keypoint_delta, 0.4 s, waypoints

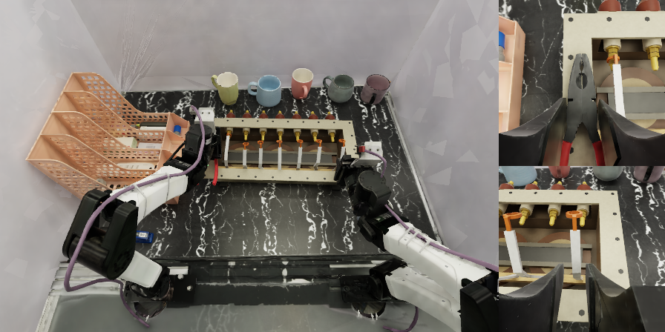R 264 691 424, 1 16 99, 100 3 -2, 24. L -140 719 513, 6 46 89, 100 -2 -6, 31. Camera 847, -2 86 51, 100 2 0

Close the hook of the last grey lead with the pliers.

R500500500496500500504500500 L500514496469493506524492503
